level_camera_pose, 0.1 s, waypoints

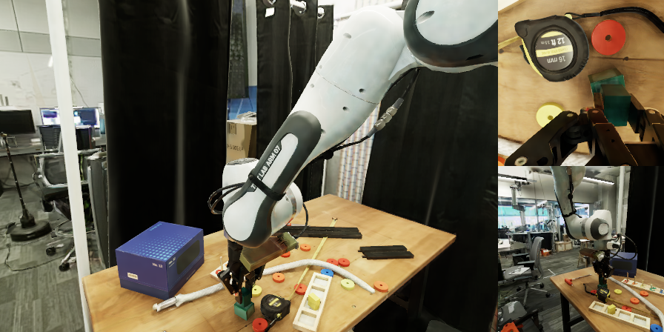R -19 478 575, 0 100 0, -78 0 -62, 22. Camera 531, 0 25 97, 100 1 0
R495619394500600500422500438022

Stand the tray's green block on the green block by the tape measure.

R496620393500600500422500438060
